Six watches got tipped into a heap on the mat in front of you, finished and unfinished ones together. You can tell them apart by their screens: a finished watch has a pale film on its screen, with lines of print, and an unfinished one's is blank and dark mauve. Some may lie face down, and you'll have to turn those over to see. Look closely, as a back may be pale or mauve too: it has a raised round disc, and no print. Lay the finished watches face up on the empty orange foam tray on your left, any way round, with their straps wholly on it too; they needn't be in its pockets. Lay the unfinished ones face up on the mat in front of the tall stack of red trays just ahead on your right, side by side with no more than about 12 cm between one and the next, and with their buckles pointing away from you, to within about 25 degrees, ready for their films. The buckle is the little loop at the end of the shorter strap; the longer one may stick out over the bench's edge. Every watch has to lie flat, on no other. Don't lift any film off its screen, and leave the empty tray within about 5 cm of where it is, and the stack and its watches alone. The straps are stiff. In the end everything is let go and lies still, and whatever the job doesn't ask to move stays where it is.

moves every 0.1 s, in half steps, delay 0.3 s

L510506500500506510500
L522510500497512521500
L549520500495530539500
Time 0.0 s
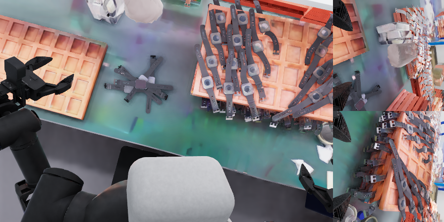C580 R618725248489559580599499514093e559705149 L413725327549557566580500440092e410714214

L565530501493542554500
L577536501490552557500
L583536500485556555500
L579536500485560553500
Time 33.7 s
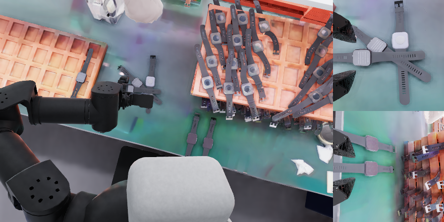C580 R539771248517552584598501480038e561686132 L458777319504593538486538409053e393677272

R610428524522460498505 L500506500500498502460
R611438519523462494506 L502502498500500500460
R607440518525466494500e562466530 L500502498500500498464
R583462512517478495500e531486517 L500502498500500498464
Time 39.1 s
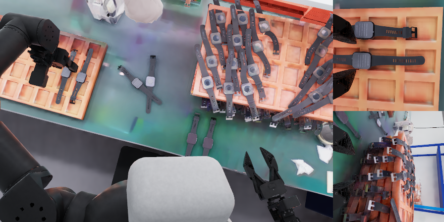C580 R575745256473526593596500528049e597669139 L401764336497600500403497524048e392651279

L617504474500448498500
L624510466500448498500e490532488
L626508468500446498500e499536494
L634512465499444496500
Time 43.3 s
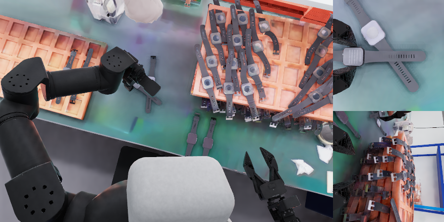C580 R575745256473526593596500528049e597669139 L466779325500600501433501426038e404670283

L426448519502528500490
L397468524500540500490
L369482527500540502490e440478458
L367482531500542502490e453486461
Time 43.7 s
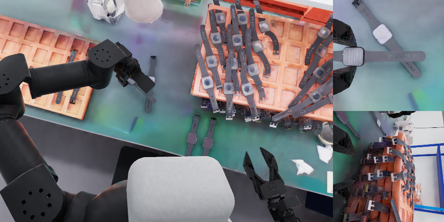C580 R575745256473526593596500528049e597669139 L460765326502600502423502436038e396663280

L369484527500542502490
L371484530500542500490
L371482530500542500490
L369482531502542502490
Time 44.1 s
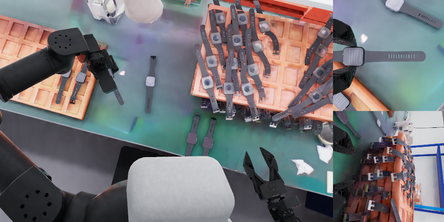C580 R575745256473526593596500528049e597669139 L434762330501600500406501466038e387658274

L377486527500540502490
L387490526500536502490
L401502527500532500490e520502519
L407514524500528500490
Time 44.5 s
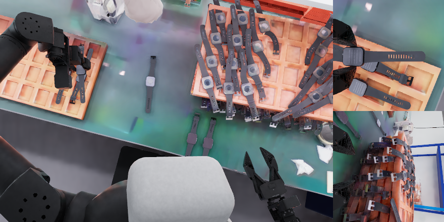C580 R575745256473526593596500528049e597669139 L407760335501600499400501499038e387656274

L424532517500524498490
L425542511500520500490
L452544506498512502490
L475546498498506502490
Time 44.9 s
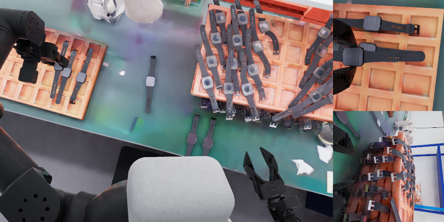C580 R575745256473526593596500528049e597669139 L388763340502600500402502521038e391656278

L496534501
L495520497
L500508500500500502514
L500502502500500502513
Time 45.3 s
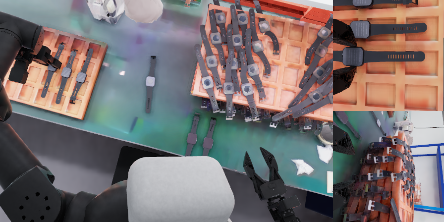C580 R575745256473526593596500528049e597669139 L382772340501600500404501527038e394660280

L502500502500500500510
hold
hold
hold
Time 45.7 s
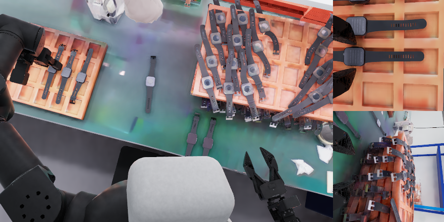C580 R575745256473526593596500528049e597669139 L381773341500600500404500527048e394661280

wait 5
L502486500
L504474499
L526450500
L548434496
L587446497504498497500
